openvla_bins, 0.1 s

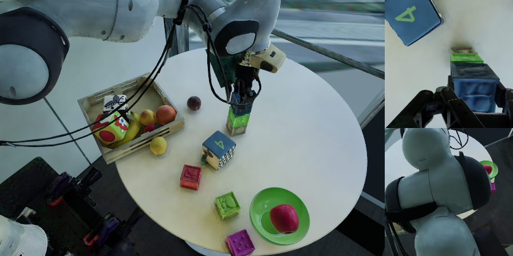R 147 -88 801, 0 59 81, -21 -79 58, 50. Camera 758, 0 -59 -81

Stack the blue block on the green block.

128 129 130 128 128 128 26
